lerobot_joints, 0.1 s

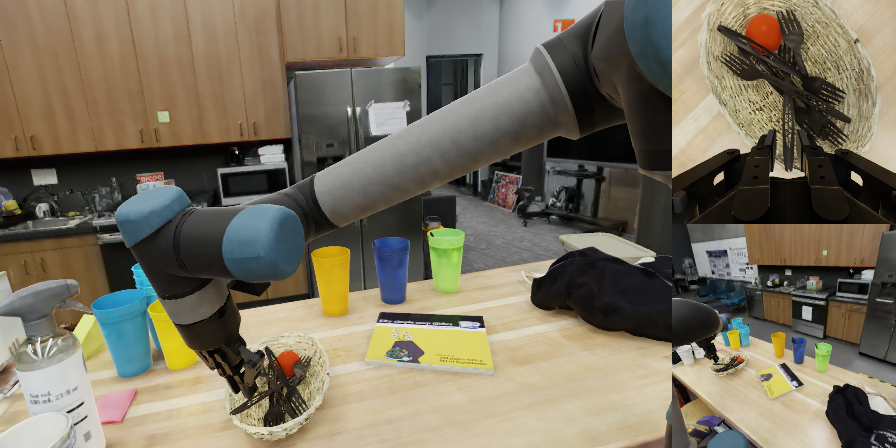R joints -128 -75 98 -111 -107 100, 301 485 86, 22 -21 -95, -74 -67 -2, 19. Camera -202 454 433, 94 -24 -25, -27 -96 -8
{"j1.pos": -127.9, "j2.pos": -74.6, "j3.pos": 97.5, "j4.pos": -111.2, "j5.pos": -107.4, "j6.pos": 100.4, "grip.pos": 23}

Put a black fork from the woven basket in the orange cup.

{"j1.pos": -128.5, "j2.pos": -74.0, "j3.pos": 99.5, "j4.pos": -113.7, "j5.pos": -107.4, "j6.pos": 99.7, "grip.pos": 23}
